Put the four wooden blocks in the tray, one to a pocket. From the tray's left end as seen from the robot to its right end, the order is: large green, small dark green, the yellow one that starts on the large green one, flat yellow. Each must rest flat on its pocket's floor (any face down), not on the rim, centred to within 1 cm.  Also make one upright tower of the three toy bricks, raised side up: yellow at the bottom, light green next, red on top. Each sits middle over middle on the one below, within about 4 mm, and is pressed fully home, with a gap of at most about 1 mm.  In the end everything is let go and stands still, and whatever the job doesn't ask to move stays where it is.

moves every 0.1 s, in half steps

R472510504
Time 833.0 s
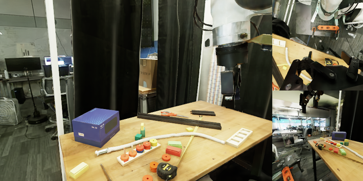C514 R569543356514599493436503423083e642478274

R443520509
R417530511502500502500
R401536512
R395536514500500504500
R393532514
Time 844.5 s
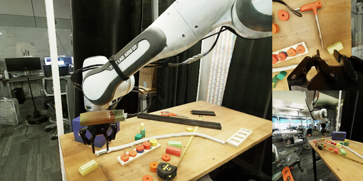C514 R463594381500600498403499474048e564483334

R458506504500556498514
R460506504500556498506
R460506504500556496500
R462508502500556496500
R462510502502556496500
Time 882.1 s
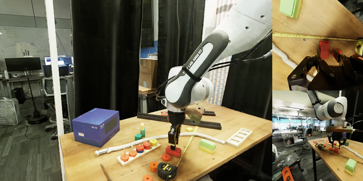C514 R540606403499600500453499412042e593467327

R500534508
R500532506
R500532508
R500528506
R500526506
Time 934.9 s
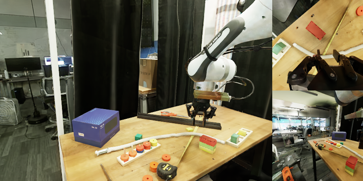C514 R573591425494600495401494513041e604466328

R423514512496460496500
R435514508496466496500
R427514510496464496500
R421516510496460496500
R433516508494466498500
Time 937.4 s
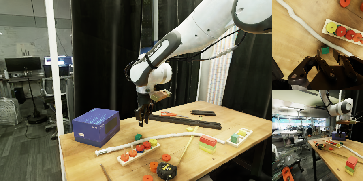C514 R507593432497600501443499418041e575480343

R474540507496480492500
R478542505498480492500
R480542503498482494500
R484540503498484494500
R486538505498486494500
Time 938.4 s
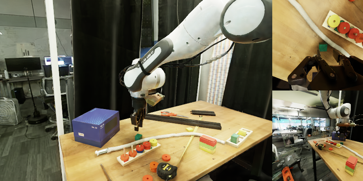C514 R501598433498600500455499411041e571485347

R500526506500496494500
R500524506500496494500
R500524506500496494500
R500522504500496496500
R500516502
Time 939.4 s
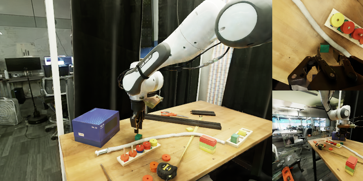C514 R500602434500600500457500410041e569487348

R502496496
R502498496
R502498496
R502498496
R502498496
R502498496
R498510500
R492522506
R492530506
R494538506
R494540508
R493540510
R493536510
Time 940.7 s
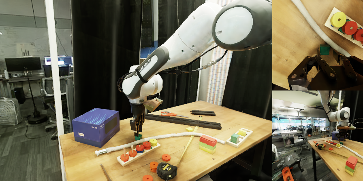C514 R500605433501600500457500410041e568488349

R493536510
R491532510
R491530510
R492522508500502502495
R494516508500502502495
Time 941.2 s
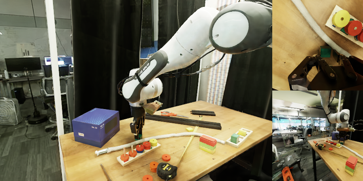C514 R500609433501600500457500410037e567490350

R491512510
R491510510
R491510510
R491510510
R491510510
R492508508
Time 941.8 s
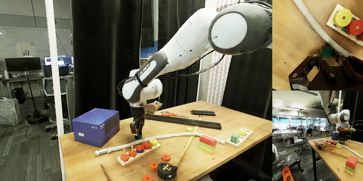C514 R500610434501600500457500410035e566491351

R494506504
R494502500
R496500498500502502464
R498498498500500500464
R500498498500500500467
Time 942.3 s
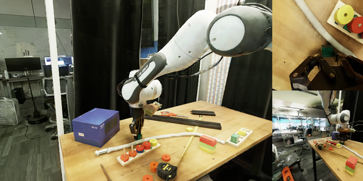C514 R499611435500600500457500410032e566491351

R502498498500500500468
R502498498500500500468
R502498498500500500468
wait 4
R502474498
R502448498
R514418497500514500490
R530396494498528498490
R559400487496540498490
R581414483496544496490
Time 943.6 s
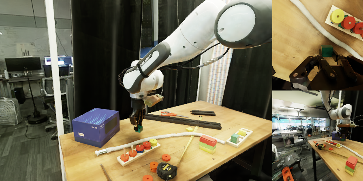C514 R501598437498600501447500415032e570486348

R585440477496540496490
R596460469494540496490
R602472466494540496490
R594480467494538496490
R598482467496538498490
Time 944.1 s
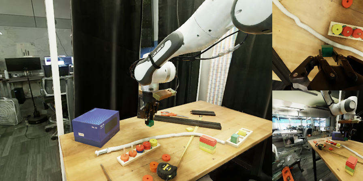C514 R516592437500600500429500430031e577479344

R602484470496540498490
R592488471498538500490
R596490473500540500490
R598492475500542500490
R589494477500538500490
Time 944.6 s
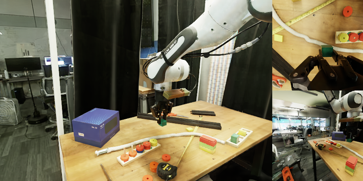C514 R531591435500600499416499446031e583475340

R593492477502538500490
R597492479502540500490
R589492479502536500490
R593492479502538500490
R597492479502540498490
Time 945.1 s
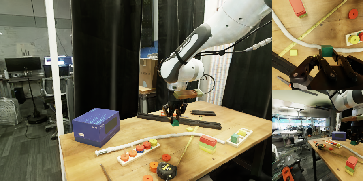C514 R548591434499600498405498469031e590471336

R589492479502536498490
R595492479502538498490
R599492480502538496490
R591492481502536496490
R593492481502536496490
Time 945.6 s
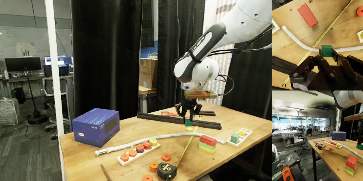C514 R564591432498600498400498491031e597468333

R595492481502538496490
R589492483502536496490
R593492483502536498490
R595492483502538498490
R587492483502536496490
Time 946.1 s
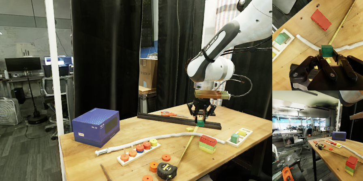C514 R580591431498600498401498514031e602467331

R591492483502536496490
R593492483502538496490
R585492485502534498490
R591494485502536498490
R593494483500538496490
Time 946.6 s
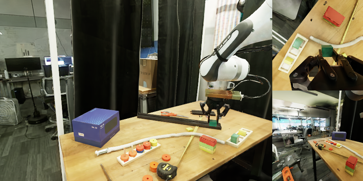C514 R596591431498600498406498535031e607466328

R585494485500536496490
R589496485500538496490
R591500485500538496490
R585500485500536496490
R587508485502536496490
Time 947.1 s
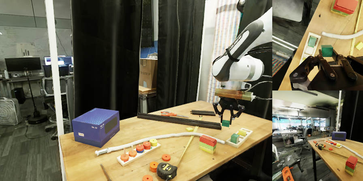C514 R612591430497600498417499556031e610466328

R589514485502538496490
R581516487500534496490
R569530488500534496490
R553540491500532496490
R540550494500530496490
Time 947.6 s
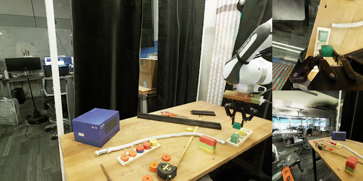C514 R625595428497600499430499571031e612466328

R532550496498526498490
R526542499498522498490
R520534501498516498490
R514528503500510496490
R508526502500506498490
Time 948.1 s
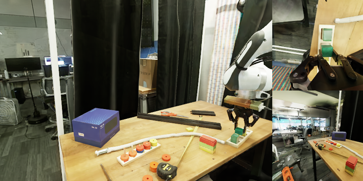C514 R628602427498600499436499577031e610467333

R506524502
R504526500
R504526500
R502522500
R502516500
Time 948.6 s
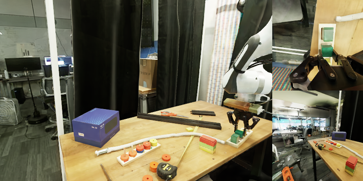C514 R628605427498600499438500579031e608468336

R502510500
R502506500
R502504500
R502504500
hold
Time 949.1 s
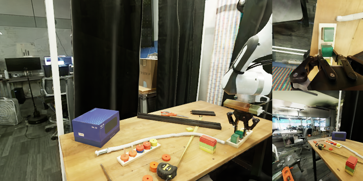C514 R628606428498600499438500578031e608469337

hold
hold
hold
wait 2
R498502504502502498490
R497506510502504496490
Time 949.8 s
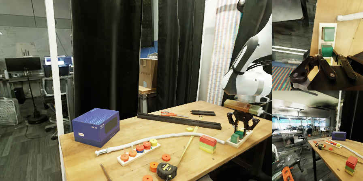C514 R629606428498600499438499578031e607469337

R496512508
R498516506
R498518504
R498518500
R498518498
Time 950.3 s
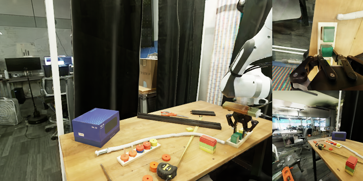C514 R628609428500600500438500579031e606470339

R498512498
R500506500
hold
hold
hold
R500500502500500500523
